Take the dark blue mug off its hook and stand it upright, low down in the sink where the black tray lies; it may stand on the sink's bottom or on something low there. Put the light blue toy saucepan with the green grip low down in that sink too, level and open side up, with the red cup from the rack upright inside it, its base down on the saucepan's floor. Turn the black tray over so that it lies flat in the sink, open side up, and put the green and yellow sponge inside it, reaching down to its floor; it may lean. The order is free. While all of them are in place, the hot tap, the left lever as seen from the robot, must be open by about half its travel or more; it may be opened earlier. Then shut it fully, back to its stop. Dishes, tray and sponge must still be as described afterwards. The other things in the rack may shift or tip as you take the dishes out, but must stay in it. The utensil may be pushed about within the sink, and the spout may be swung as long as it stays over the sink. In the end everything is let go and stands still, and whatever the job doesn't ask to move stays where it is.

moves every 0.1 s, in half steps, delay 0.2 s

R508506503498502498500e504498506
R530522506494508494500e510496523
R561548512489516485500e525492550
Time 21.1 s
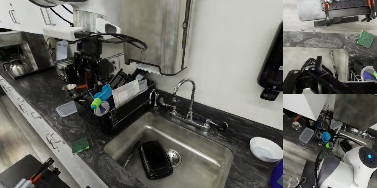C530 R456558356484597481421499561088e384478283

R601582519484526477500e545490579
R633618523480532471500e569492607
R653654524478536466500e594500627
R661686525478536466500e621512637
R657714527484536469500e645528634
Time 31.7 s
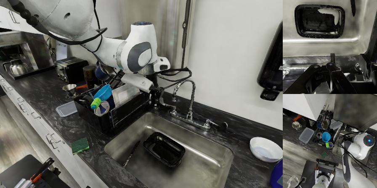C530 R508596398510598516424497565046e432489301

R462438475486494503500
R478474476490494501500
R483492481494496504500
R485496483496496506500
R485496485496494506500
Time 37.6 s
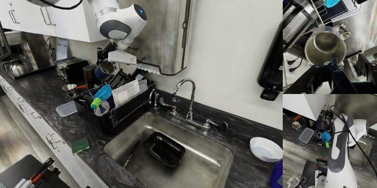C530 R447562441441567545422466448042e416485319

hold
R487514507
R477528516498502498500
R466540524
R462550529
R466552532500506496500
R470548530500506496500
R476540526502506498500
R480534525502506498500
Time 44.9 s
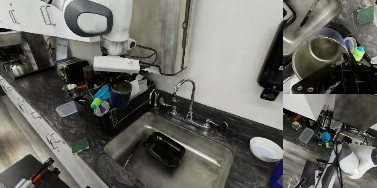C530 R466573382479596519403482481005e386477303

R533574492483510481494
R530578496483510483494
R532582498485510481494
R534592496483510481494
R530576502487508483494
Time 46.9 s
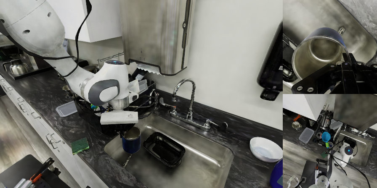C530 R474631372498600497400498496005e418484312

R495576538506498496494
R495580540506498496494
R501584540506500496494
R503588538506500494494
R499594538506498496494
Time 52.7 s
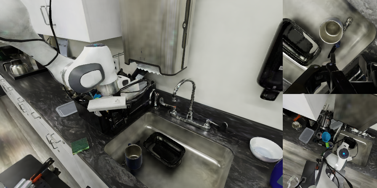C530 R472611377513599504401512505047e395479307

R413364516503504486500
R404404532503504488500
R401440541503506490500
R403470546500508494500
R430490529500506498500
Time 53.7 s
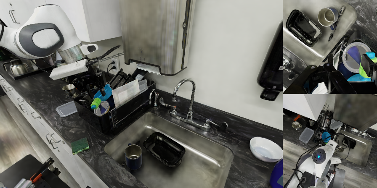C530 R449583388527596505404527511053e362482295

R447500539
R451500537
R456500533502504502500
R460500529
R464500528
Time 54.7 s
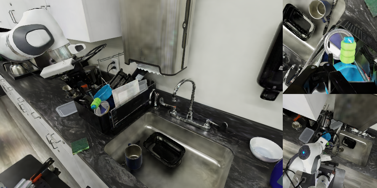C530 R437584397531595506406530513053e359483296

R477502516
R483502513
R485502511
R485504509
R487504507
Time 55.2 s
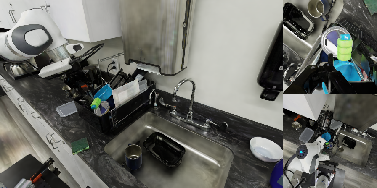C530 R435584399532595506406531514053e359483296

R492502505
hold
hold
hold
hold
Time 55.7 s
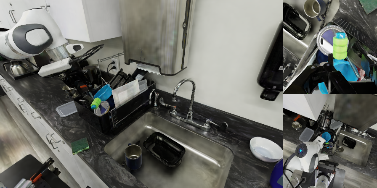C530 R433584400529596505405528514053e360483297

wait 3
R508520499
R516538501502498498500
R524560502
R530574504504496496500
R532576504504496496500
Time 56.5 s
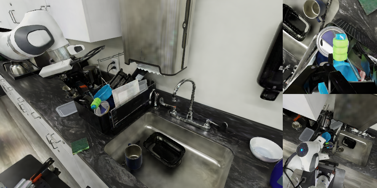C530 R434586400528596504405528514053e361483299

R530574506504496496500
R526564508504496496500
R521558509504496496500
R517548509504496496500
R513542509504498496500
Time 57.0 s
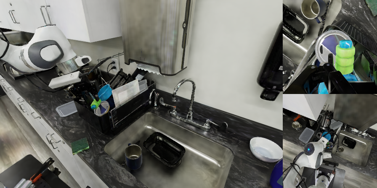C530 R438598400528596505405528513053e367481305

R511534509504498496500
R510528507504498496500
R506520506504496496460
R504514506504496496460
R502508506504496496460
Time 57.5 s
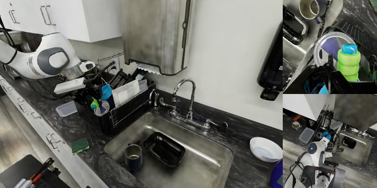C530 R440604400528596505405527513052e373480310

R502506504504498494460
R502504504504498494464
R502504504504498494464
R502504502504498496464
R502504500
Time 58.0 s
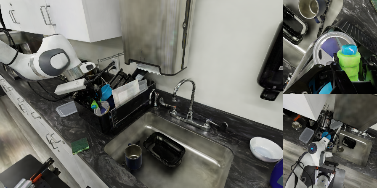C530 R440605401528596505405528513035e374480310

hold
hold
hold
R504488500
R508472501
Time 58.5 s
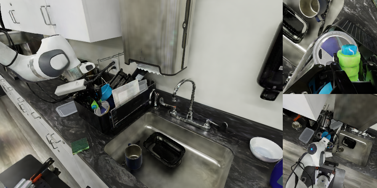C530 R441605401529595506405528513035e374480310

R512450499
R516430499
R515404493
R511388487
R507374482
R505370480
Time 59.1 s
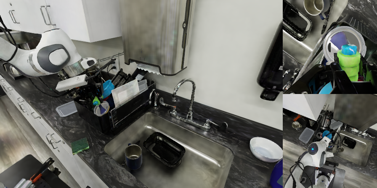C530 R444598402530595508405528515035e372480308

R497402482
R489436485498494502490
R485468487498494504490
R483484489498494506490
R485488489498496506490
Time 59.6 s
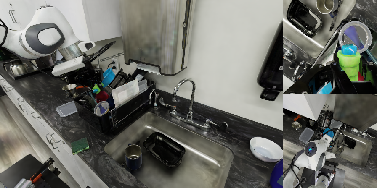C530 R447582400532594508406531515035e364482301

R485488491498496506490
R488488493498496504490
R492490495
R496492498
hold
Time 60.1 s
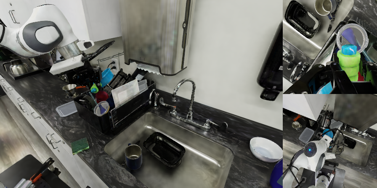C530 R445581399530595507405529513035e363482300

hold
hold
hold
hold
hold
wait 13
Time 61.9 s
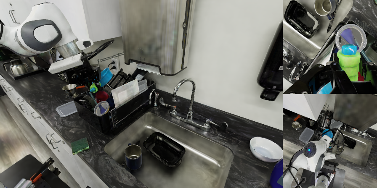C530 R445580399530595507405529512035e362482299

R517492481498494504490
R531486460495490508490
R544478439495484512490
R547474429495480516490
R541472427493476516490
R522478447495480512490
R521482449495480512490
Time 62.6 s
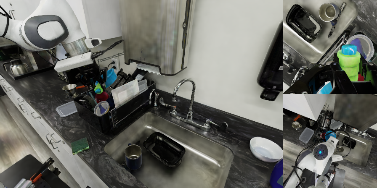C530 R454578390524597505403523505035e364481298

R526486446495480514490
R536488436495478516490
R529492450497482512490
R537504454495482512490
R543516455495480514490
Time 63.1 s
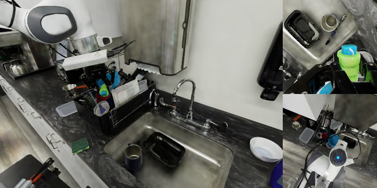C530 R462575378515599504401515494035e367480296

R556526448493478516490
R551522457493482512490
R557530460493484512490
R559538462491482511490
R563544458491480511490
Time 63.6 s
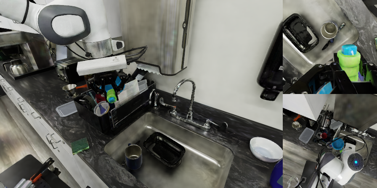C530 R471577369507600503402507484035e374479297

R552538467491484509490
R554540468493484512490
R558542466493482512490
R565546460491482511490
R554540468493484510490
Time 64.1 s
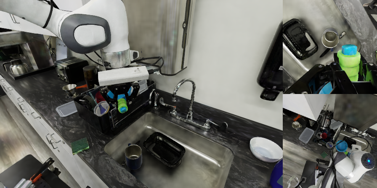C530 R481584361500600500403500475035e385477300

R554542468493484512490
R558544468493482512490
R565548462491482511490
R552540471493484510490
R552548471493484512490
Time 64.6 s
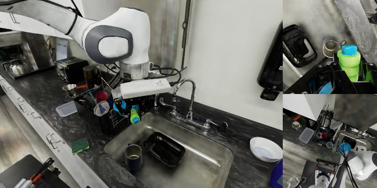C530 R492591354494600497406494467035e398478303

R554552472493484512490
R558560466493482512490
R548550473493486510490
R546558475493486510490
R546562477493486510490
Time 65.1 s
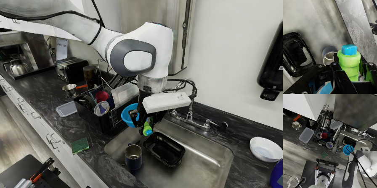C530 R502600347489599494409487460035e412481305

R548570475493484510490
R539558481495486508490
R537566482496488506490
R537574484496488506490
R541584485496488504490
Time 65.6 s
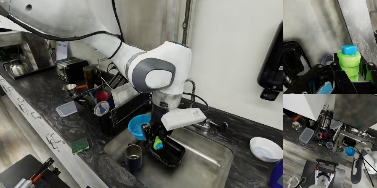C530 R510610341484598490413481455035e425486307

R535570490498490502490
R534578494498490502490
R532584494498490500490
R534594494498490500490
R528578498500492498490
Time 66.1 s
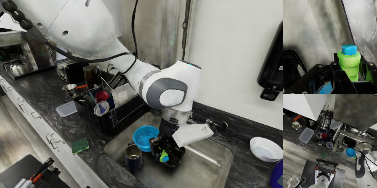C530 R515623337480597487415476453035e435492308

R528582498500492498490
R528586498500490498490
R530594496500490498490
R524580498500492498490
R524584498500492498490
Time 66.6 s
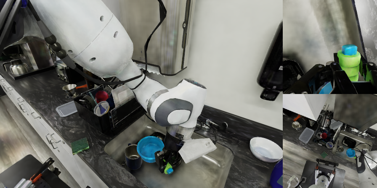C530 R519637334478597486417474451035e445500310

R526588498500492498490
R528596498500490498490
R522576501500492498490
R520582505500492498490
R518586507500492498490
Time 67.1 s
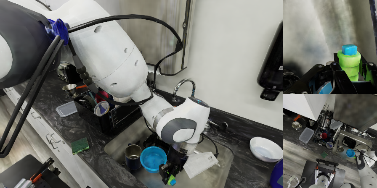C530 R522652332477596486418473450035e453509311

R518592507500492496490
R514596507500492496490
R509592509498494496490
R507580511498494496490
R507568513498494496490
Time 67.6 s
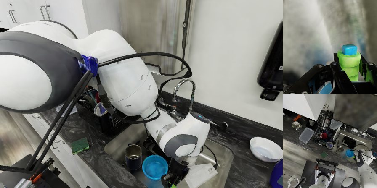C530 R524666331476596485418472449035e459519312

R507552513498494496490
R507542513498494494490
R507536513498494494490
R505532512498494494490
R503530512498494496490
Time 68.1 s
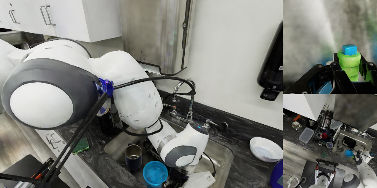C530 R525676330476596486419472449035e463526313

R501526512498494496490
R501526512498494496490
R501526512498494496490
R501524512498494494490
R501520512498494494490
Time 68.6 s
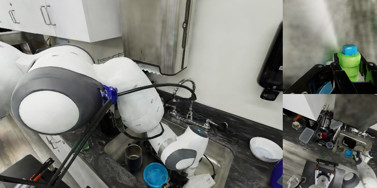C530 R525680330476596486419472449035e464529313

R499516512498494494490
R499512512498494496490
R499510512498494496490
R499510512498494496490
R499510512498494496490
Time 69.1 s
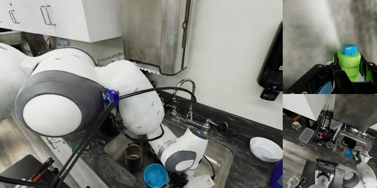C530 R525681331476596486418472449036e465531313

R497510510
R497508508
R496506504
R494504502
R494504500
